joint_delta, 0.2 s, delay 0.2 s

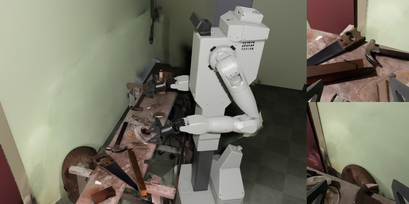R joints 34 -4 -3 127 -2 -14 0, 433 -253 187, 98 -2 -20, -1 -100 4, 87. L joints -30 4 3 -125 5 26 1, 452 247 158, 93 -2 -36, -2 -100 0, 89. Camera 575 1577 1328, -9 -82 -56, -99 11 0

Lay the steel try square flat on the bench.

R633467474446625842438487
